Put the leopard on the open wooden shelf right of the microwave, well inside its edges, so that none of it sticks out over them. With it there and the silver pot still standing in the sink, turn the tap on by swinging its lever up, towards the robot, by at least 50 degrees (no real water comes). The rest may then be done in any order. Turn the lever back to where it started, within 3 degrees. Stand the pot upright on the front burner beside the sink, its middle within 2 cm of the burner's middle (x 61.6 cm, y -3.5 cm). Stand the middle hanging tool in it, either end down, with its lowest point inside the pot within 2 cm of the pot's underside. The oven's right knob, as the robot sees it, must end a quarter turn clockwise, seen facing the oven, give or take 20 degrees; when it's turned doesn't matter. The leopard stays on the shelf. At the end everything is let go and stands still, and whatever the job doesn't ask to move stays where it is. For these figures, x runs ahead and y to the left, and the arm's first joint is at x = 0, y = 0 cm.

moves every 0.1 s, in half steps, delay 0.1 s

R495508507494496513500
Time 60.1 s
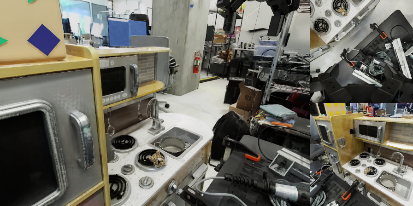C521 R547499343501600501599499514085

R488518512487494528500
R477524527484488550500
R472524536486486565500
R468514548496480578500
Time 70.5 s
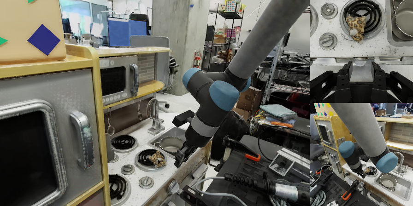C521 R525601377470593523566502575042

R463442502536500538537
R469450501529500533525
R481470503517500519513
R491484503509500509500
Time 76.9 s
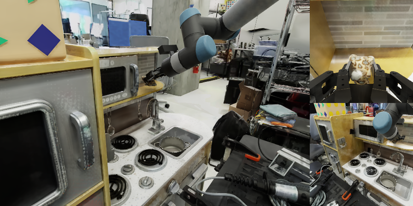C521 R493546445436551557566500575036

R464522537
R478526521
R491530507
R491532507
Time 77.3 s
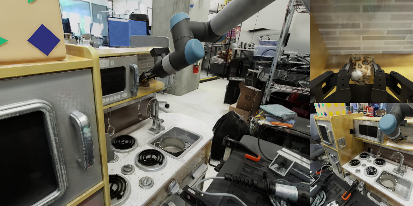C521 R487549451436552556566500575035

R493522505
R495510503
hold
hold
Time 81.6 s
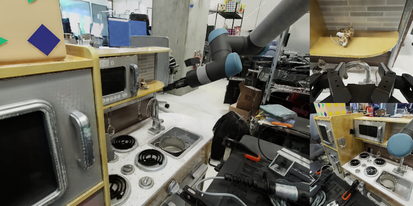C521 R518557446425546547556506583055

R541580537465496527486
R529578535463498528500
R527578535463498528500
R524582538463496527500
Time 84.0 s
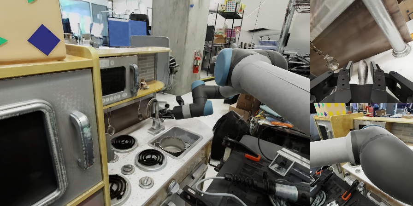C521 R503606475408531524538561570034

R498504500
hold
hold
hold
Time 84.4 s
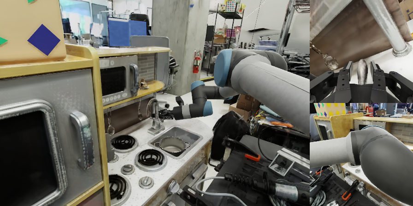C521 R503607475408531524538561570034

hold
R500500498500500500466
R500500498500500500466
R500500500500500500468
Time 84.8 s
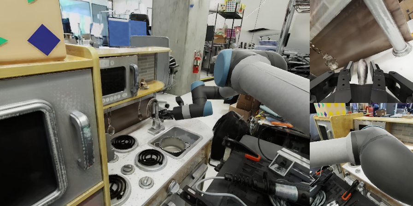C521 R503607475408531524538561570026

R500496502500500500481
R500496502500500500481
R500496502500500500480
R500496500
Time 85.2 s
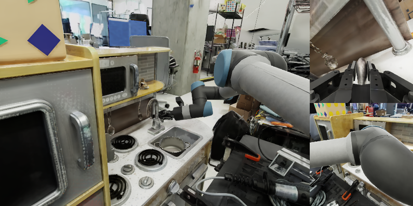C521 R503607474408531524538561569019

R500496502
R500496502
hold
R500492500506498499490
R502490500512496500490
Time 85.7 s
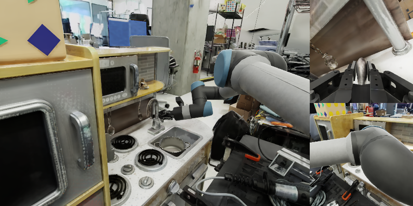C521 R503607474408531524539561569020

R502486500518494501490
R504484499522492502490
R504482499526492500490
R507480497529494499490
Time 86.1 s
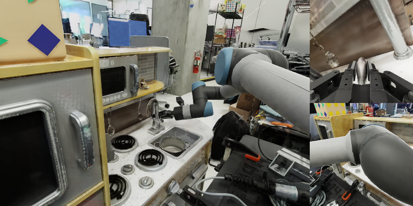C521 R503606474407529524536553577019

R509480495529496497490
R509478493529496497490
R511480494527496496490
R511480494527498498490
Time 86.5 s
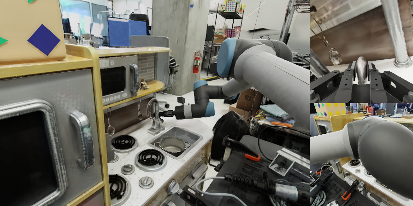C521 R504603473407526526535538586019

R513480492525500496490
R513480492525500496490
R513484492521502495490
R513484492519502497490
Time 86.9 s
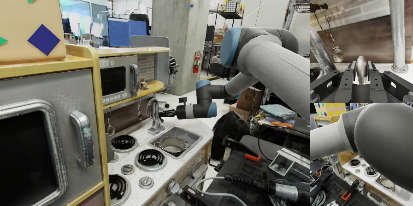C521 R506601472408525529535524590020

R513486492514502498490
R513486492514502498490
R511488494511502498490
R509490495511502498490
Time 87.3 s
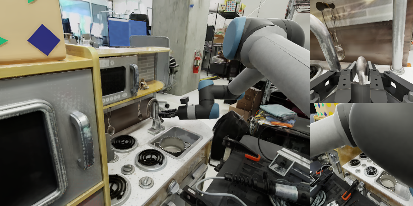C521 R508600470409523533537515592020

R504492499
R502492500
R502492500
R502492500
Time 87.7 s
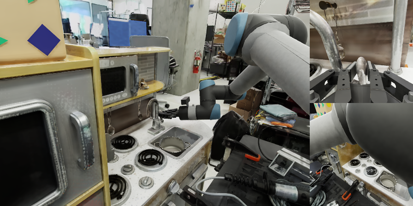C521 R509599469409523534538512592020

R502492500
R500492502
R500492502
R500492502
R500492500500500502514
R500492500500500502507
R500492502500500500507
R500494502
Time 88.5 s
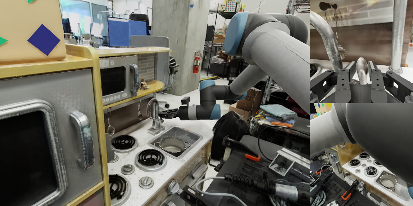C521 R509599469409523535538513592027

hold
hold
hold
hold
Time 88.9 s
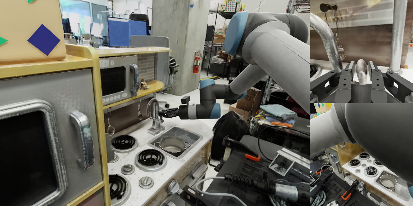C521 R509598470409523534538512592027

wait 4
R517488493
R533476485
R537472482502500500500
R530476487504502501500
R515488494504502501473
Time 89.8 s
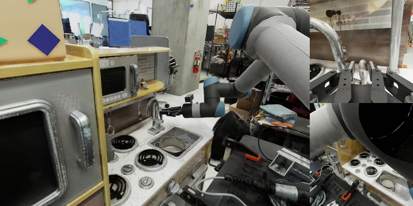C521 R513595467409523535538511592027

R506494501502502500473
R497502506500500500475
R495504507500500500490
R486506512498498498500
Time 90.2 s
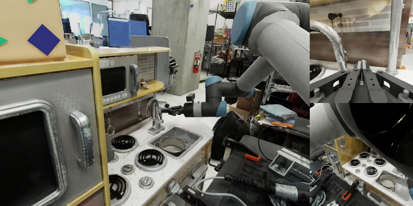C521 R514593467409522536538510592001

R481508515
R475514518497494495500
R475518516497494495499
R475522516497492493499
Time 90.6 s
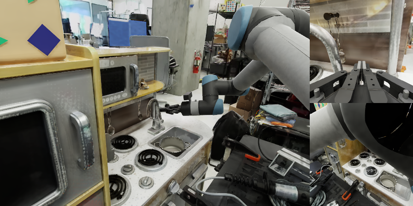C521 R511594470409524534537510592001

R478524513497494493499
R482528511497494495499
R485530508495494495499
R487528506497494495499
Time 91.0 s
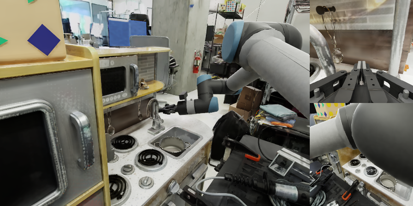C521 R507596473409528530533509594001

R489526504497494495499
R492522501
R494522501
R494520497
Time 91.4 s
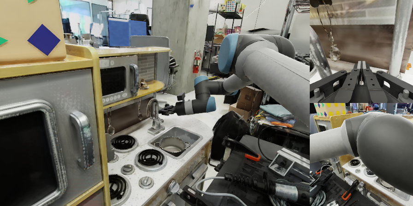C521 R505599475408530527531509595001

R496518499498498498499
R498514498
R500512498
R501510496
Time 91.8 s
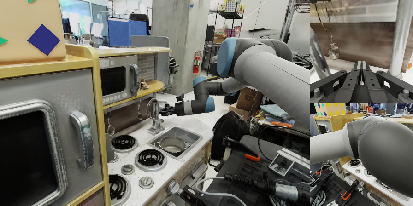C521 R505601475408531526530509595001

R501510496
R501510496
R500508498
R500508498
R500508498
R501508496
R500508498
R518490489
R535474481
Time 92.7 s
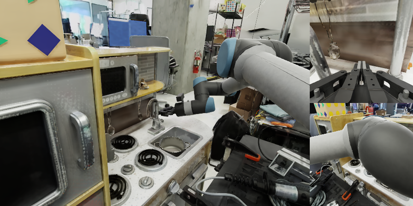C521 R505601475408531526530509595001

R569460462
R590456456498502498499
R595466436491506480539
R587476427486512463539
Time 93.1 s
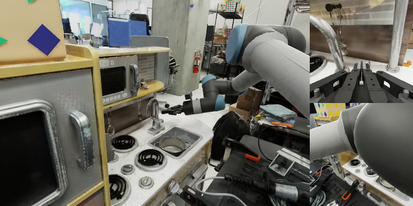C521 R516595468409533526531510595001

R565494421482516448538
R554502426481518444525
R544506430479518442513
R542506428479516442500
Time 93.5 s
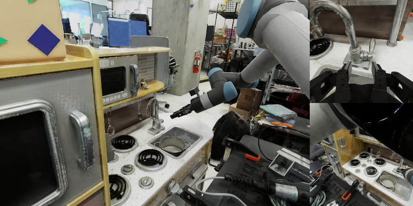C521 R528595454426561528543510590039

R540506427479516442500
R538506425479516442500
R533504436482516450500
R527502448484512459500
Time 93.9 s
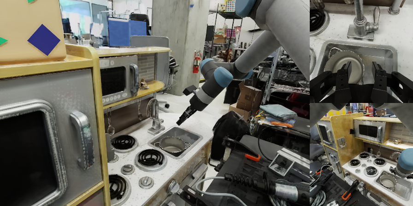C521 R535597441457587525554503584039

R515498472491506478500
R506496487497502491500
R500494500
R500496502
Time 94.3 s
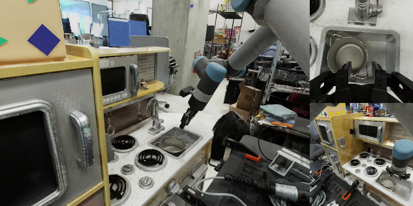C521 R538598436470593521558500582039

R502496502
R502496502
R502496502
hold
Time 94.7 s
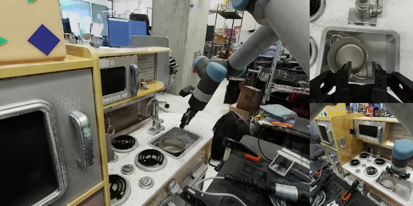C521 R538597436469593522558500582039

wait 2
R496524510495496503500
R493550519491492507500
R491582529484488510500
R491594529482486509500
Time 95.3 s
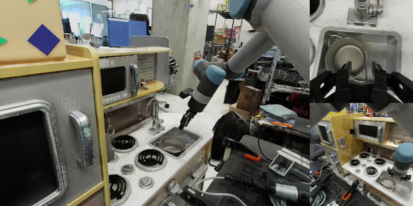C521 R537602438466592518555504583039

R490590523483488507500
R488574514487492506500
R487558506491496503500
R486550502
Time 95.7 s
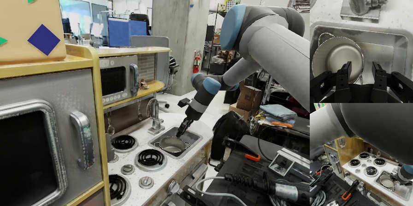C521 R535616443461592508549513586039

R486544498
R485544495
R488532496
R492518497
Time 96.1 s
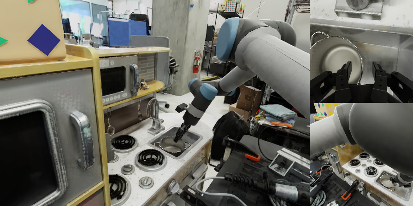C521 R533623444461592507549514586039

R497506495
R499506496
R499506496
R499506496
R498504498
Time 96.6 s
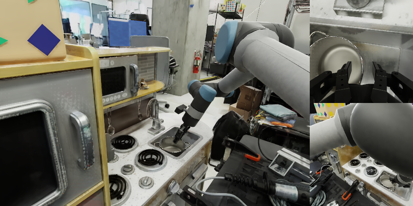C521 R532624444461592507549514586039

hold
hold
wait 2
R500500498500500500460
R500500498500500500460
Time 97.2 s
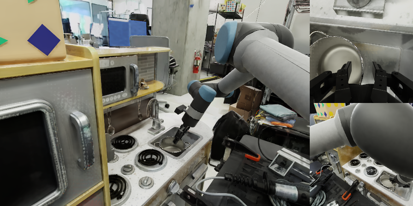C521 R532624443461592507549514586039

R500500498500500500462
R500498502500500500477
R500498502500500500492
R500498502500500500494
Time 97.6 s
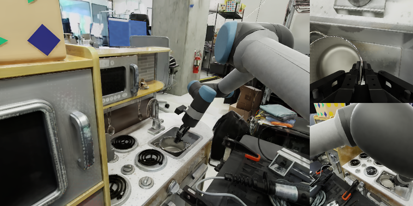C521 R532625443461592506549515586006

R500500500500500500494
R500500500500500500494
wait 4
R500472500
R500446500
R502414502
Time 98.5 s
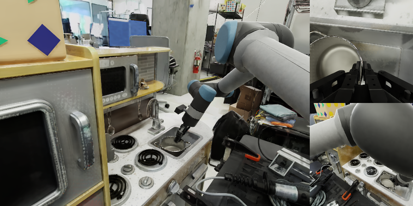C521 R532622443461592506549515586006

R502404502
R502398502
R504398503
R485416477
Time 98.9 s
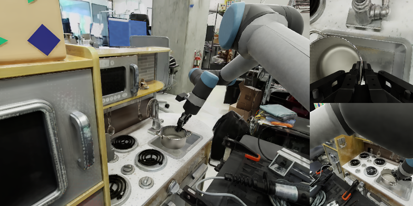C521 R532606443461592506549515586006

R467434454
R443466424
R434482417
R428496407
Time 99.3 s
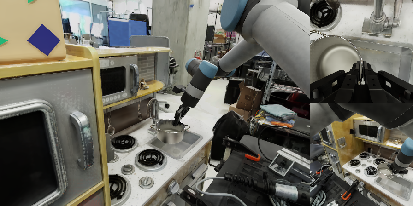C521 R526597434461592506549515586006

R428494407
R431496412
R433496414
R449504437
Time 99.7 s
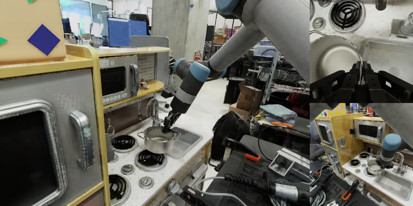C521 R513596417461592506549515586006

R463508454
R483518481
R489524490
R498530502
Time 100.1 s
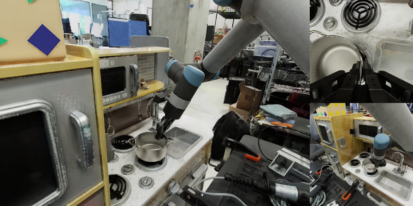C521 R507599409461592506549515586006

R498532502
R500522502
R500512502
R499502504
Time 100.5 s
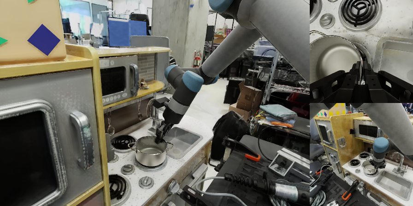C521 R507603409461592506549515586006

hold
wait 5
R500502500500500500524
R500500500500500500524
R500500500500500500524
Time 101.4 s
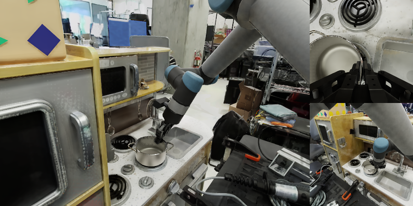C521 R506603409461592506549515586011

R500500500500500500513
hold
hold
hold
